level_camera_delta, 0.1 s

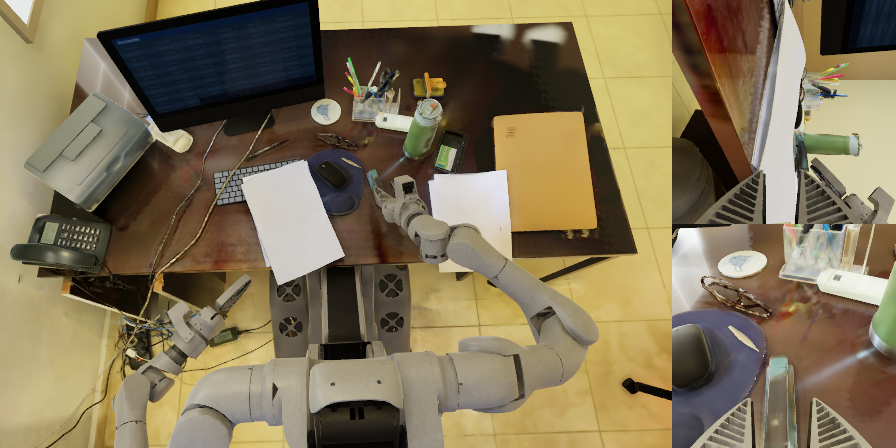R 140 1127 500, -23 69 69, 96 6 27, 42. L -258 1153 226, 62 14 77, 9 -99 11, 25. Camera 1200, 0 95 33, 100 0 0

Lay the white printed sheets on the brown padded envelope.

R504482472497500506502 L500500500500500500501
